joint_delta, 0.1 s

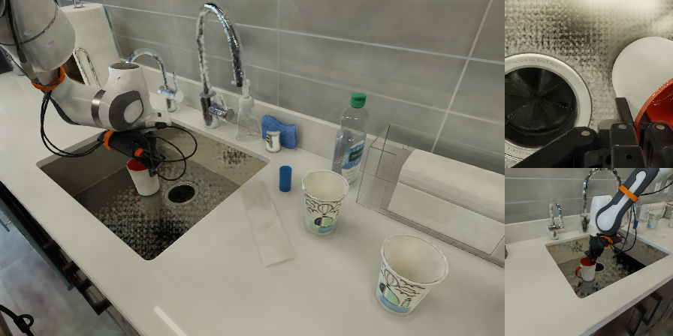R joints 19 44 7 -107 -1 152 15, 560 285 -86, -2 7 -100, -18 98 8, 6. Camera 219 -460 498, 58 53 -62, 64 -76 -5

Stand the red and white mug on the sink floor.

R507507492502497510495494
